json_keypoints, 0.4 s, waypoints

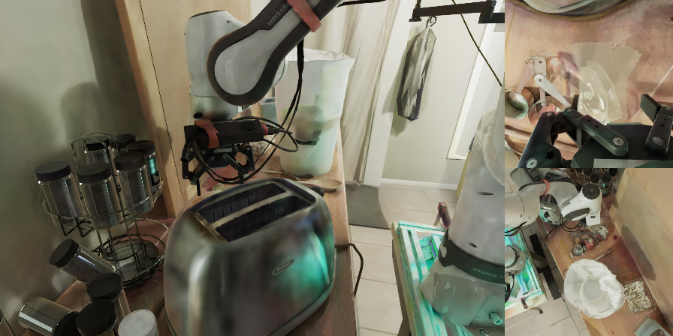R 505 5 83, 0 0 -100, 87 50 0, 88. Camera 266 517 406, 28 -86 -43, -96 -29 -3
{"arm": {"points": [505.5, 5.1, 202.6, 458.8, -22.1, 82.8, 552.0, 31.6, 82.5]}}

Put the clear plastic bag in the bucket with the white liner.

{"arm": {"points": [503.6, 5.6, 136.8, 457.2, -22.3, 16.9, 549.6, 32.9, 16.7]}}
